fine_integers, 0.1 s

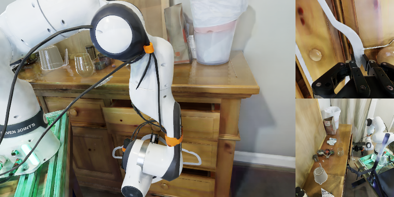R 432 107 -244, 53 83 -18, 25 4 97, 21. Camera 218 -589 346, 24 85 -46, 94 -32 -10
43157,10745,-24359,8297,20826,18454,2096

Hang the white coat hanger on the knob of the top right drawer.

44099,10247,-26047,8811,20954,18254,0
